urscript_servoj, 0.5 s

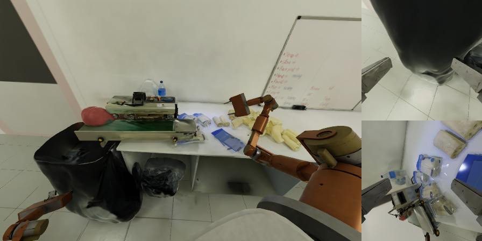R joints 135 -66 -25 -80 29 101 37, 715 -713 245, 77 20 -61, -59 -16 -79, 84. L joints 72 97 -94 -82 9 44 -16, 667 468 -84, 76 0 -65, 0 -100 0, 84. Base. Head -23 34. Camera 109 -23 691, 75 -35 -57, -40 -92 3
servoj([2.3512, -1.1548, -0.4443, -1.4031, 0.5000, 1.7587, 0.6373]) # right
rq_move(1) # right
servoj([1.2516, 1.6981, -1.6459, -1.4333, 0.1629, 0.7683, -0.2862]) # left
rq_move(0) # left
set_base([0.000, 0.000, 0.0000])
set_head([-0.4040, 0.5980])

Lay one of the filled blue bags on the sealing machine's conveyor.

servoj([2.3471, -1.1588, -0.4429, -1.2916, 0.5909, 1.7633, 0.4908]) # right
